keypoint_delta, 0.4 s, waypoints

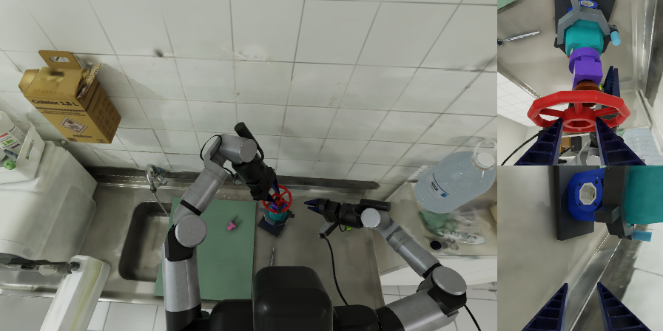R 235 1084 401, -73 59 34, -52 -81 29, 35. L 82 895 365, 44 88 -19, 39 0 92, 38. Camera 1170, -1 88 48, 100 1 0

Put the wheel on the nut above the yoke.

R500500500498497501502504498 L506501501489499468520499537
